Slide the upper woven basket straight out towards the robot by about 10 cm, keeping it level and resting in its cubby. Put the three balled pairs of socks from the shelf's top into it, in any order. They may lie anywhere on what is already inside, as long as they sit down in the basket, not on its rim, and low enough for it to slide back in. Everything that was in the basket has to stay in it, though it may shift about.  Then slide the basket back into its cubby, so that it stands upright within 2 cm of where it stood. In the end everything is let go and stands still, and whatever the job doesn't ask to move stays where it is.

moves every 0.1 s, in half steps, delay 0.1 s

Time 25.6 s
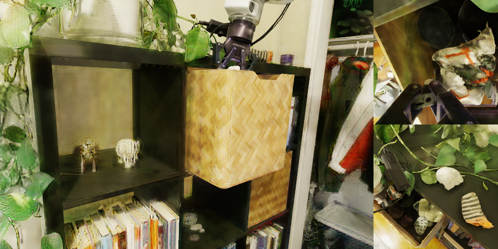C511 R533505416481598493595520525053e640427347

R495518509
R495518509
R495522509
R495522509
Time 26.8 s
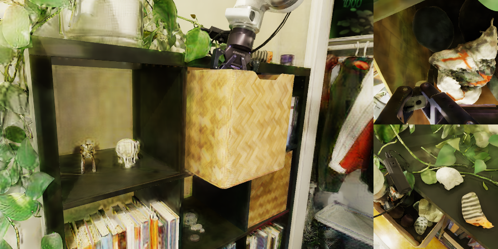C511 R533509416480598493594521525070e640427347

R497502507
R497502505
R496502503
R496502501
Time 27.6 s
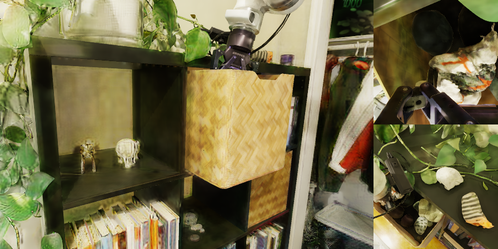C511 R533510417479598493594522525070e640427347

R496498501
R496498501
R498498500
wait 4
R500452498
R500404498
R506372509496510501519
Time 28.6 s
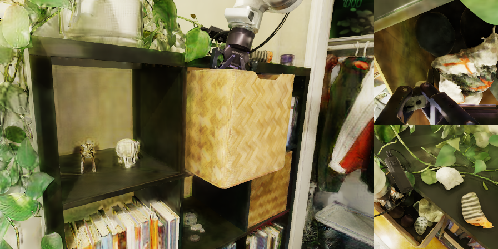C511 R532508417479597494594522526070e640428348

R511360520494520501519
R520370535490538502516
R524384547488548502507
R523396555486556502500
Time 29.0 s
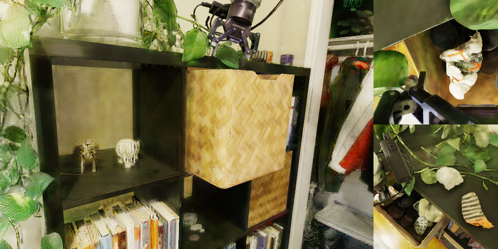C511 R532488421475597494595525517088e640427348

R522404561484558502500
R519412570484558502500
R517420580484560502500
R516436587484558502500
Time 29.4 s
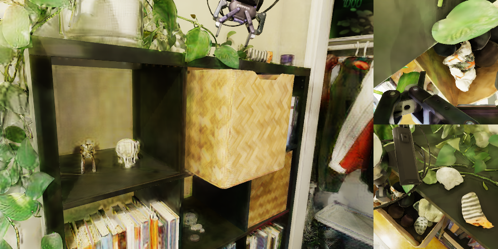C511 R535473430470595496595529490088e640428350

R516448591484556501500
R514464575486544500500
R512476579486544500500
R513482583486544500500
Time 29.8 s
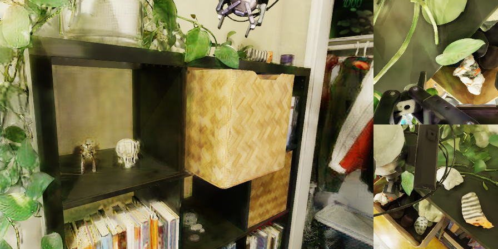C511 R537466442467594498589531466088e636430355

R513486573488540500500
R519490580488542502500
R519494584486546502500
R520496574488540502500
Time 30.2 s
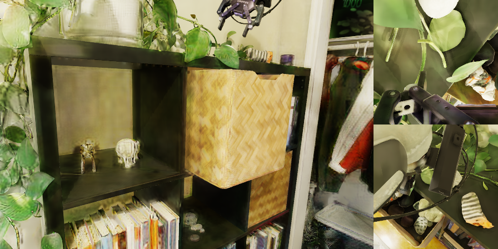C511 R539464453464593500581531449088e632432360

R520498578488542502500
R520498576488540502500
R518498574488540502500
R515498554490530500500
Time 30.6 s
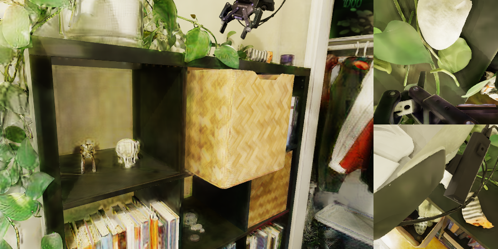C511 R541464464462593503569530435088e629434365

R513498546490526500500
R512498541490524500500
R514496538492524501500
R518498538492522501500
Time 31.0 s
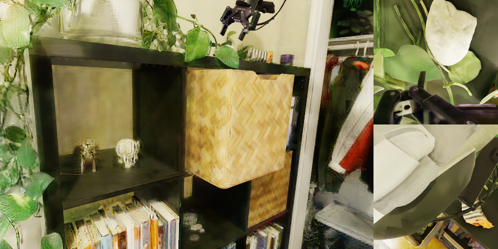C511 R542464471462592505562529427088e626437369

R517498532492520501500
R517498528492518499500
R516498526492518499500
R516498526494518499500
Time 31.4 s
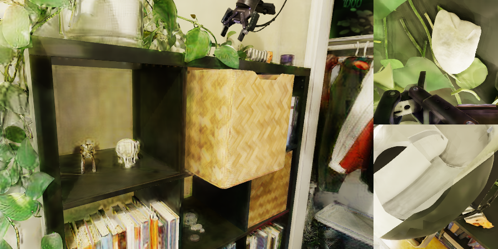C511 R542464475461592506557529423088e625439372

R516498524494516501500
R515498518494514499500
R514498514494510499500
R514498510494510499500
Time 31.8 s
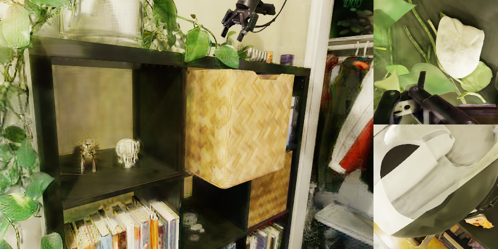C511 R543464477461592507554528420088e624440374

R513498508494508499500
R515498506496508499500
R515498506496508501500
R513498504496506501500
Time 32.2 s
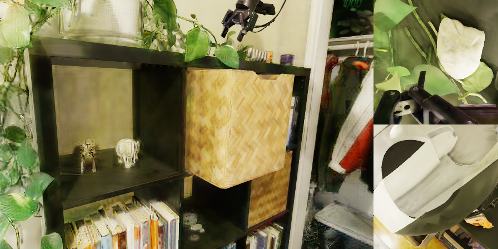C511 R543464478462592506552527419088e624441375

R508498501
hold
hold
R495502497
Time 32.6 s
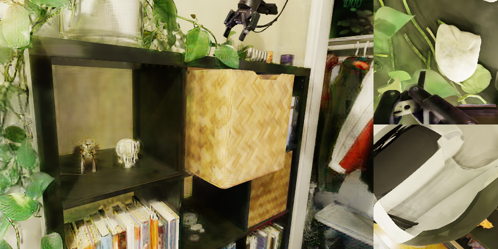C511 R545464479462592506550526418088e624441375

R496502499
hold
hold
hold
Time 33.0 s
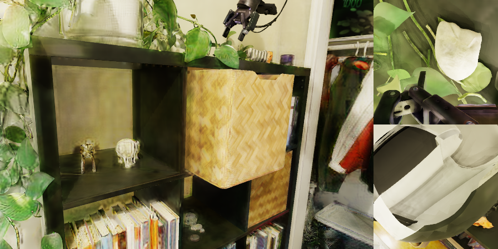C511 R544464478462592506551526418088e624441375

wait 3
R496526503
R493554505
R490578512
R490594516
R494582511
R497566507
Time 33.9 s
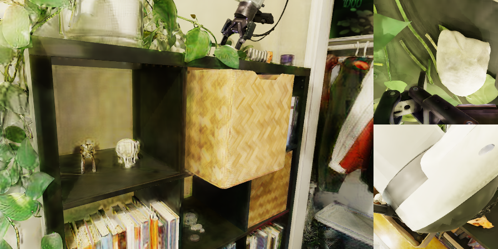C511 R542473481462592505549525417088e624441375

R500538500504496499460
R503520495506494499460
R503508495506494499460
R505504493506494499460
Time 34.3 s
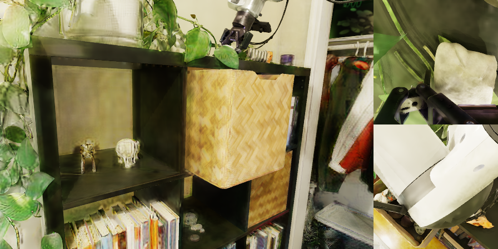C511 R542479482462592505549525416072e623441375

R505506493504496499460
R505508493504496499460
R505508493504496499460
R507508491502496498460
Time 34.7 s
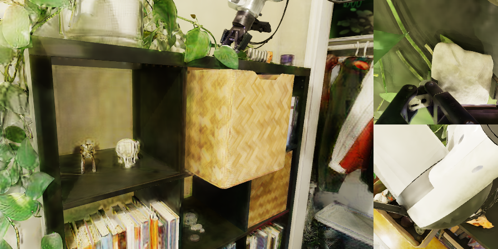C511 R541479482461592506550526417061e624441375

R507508493
R507508493
R506506497
R504506499
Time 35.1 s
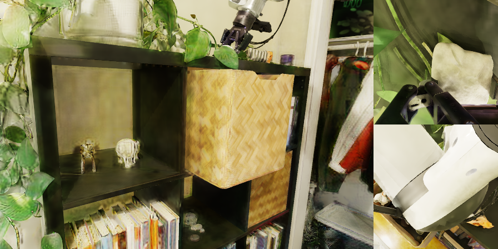C511 R542479481461592506551527418061e624440373

R502484502
R502462502
R502442502
R501422504
